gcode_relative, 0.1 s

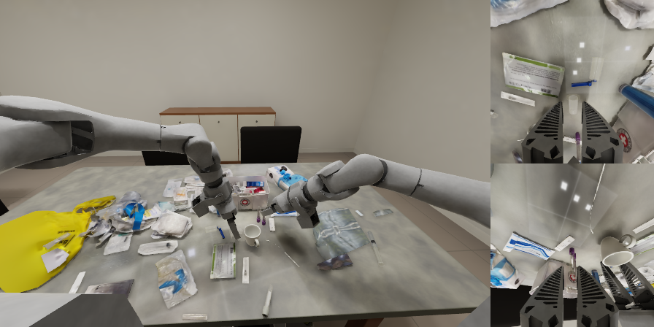R 307 -63 79, 51 43 -74, -64 76 -1, 32. L 256 63 27, 8 -25 -97, 95 31 0, 48. Base. Camera -242 25 574, 89 0 -46, 0 -100 0

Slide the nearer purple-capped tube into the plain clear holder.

T1 G91 G1 X0.2 Y1.3 Z-1.0 A0.0 B0.0 C0.0 S34.1
T2 G91 G1 X0.1 Y-0.8 Z-1.7 A0.0 B0.0 C0.0 S49.6
